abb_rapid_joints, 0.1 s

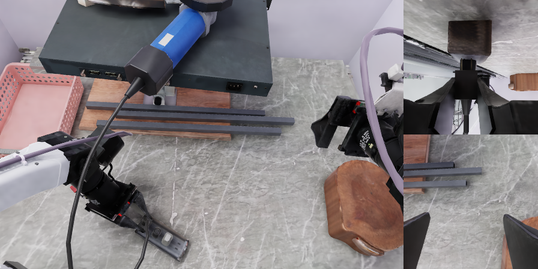R joints -5 54 53 -28 -7 5, 308 -306 238, 88 5 -48, -1 -99 -13, 88. L joints -28 87 49 -54 29 -89, 150 98 71, -25 -43 -87, 88 -47 -2, 26. Camera 2 -3 700, 51 -4 -86, 1 -100 6
T_ROB_R: MoveAbsJ [-4.7,54.3,52.8,-27.6,-7.1,4.5], vmax, fine, tool0;
T_ROB_R: g_MoveTo 88.4;
T_ROB_L: MoveAbsJ [-27.6,87.1,48.5,-53.5,29.5,-89.0], vmax, fine, tool0;
T_ROB_L: g_MoveTo 25.7;

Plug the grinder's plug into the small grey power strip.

T_ROB_L: MoveAbsJ [-27.6,87.2,48.7,-53.3,29.5,-89.0], vmax, fine, tool0;
T_ROB_L: g_MoveTo 0.0;
